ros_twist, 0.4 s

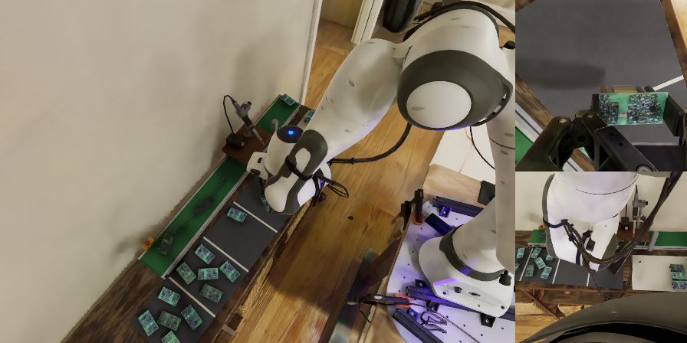R 506 51 79, 7 13 -99, -84 53 1, 61. Camera 311 430 993, 27 -43 -86, -85 -53 0

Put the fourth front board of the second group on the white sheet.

twist: {linear: {x: 0.014, y: -0.120, z: 0.001}, angular: {x: 0.01, y: 0.00, z: -0.36}}
gripper: {position: 0.021}
